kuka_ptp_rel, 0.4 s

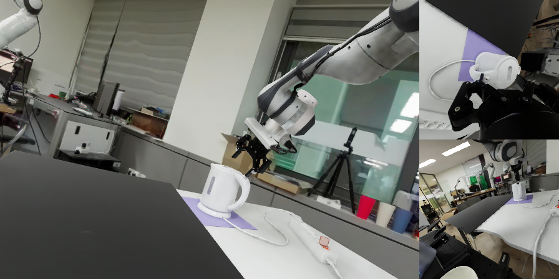R joints -19 42 8 -87 24 151 36, 795 -144 203, 45 19 -87, 82 30 49, 88. Camera 47 406 289, 88 -47 -2, -44 -85 30

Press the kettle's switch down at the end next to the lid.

PTP_REL {A1 0.14, A2 -0.02, A3 -0.15, A4 -0.03, A5 0.17, A6 -0.06, A7 -0.05}
